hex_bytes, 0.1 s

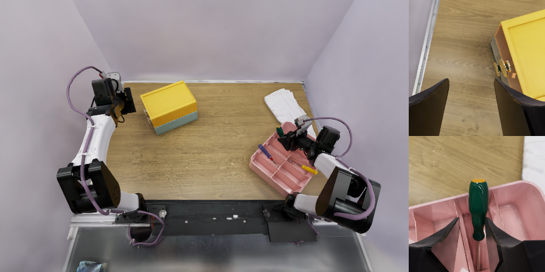R 366 762 434, -47 40 79, 86 -1 52, 34. L -345 647 522, -16 58 80, 98 0 19, 60. Camera 854, 0 87 50, 100 0 0

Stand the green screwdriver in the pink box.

8868157B97F88088044D48008008008008008004E4
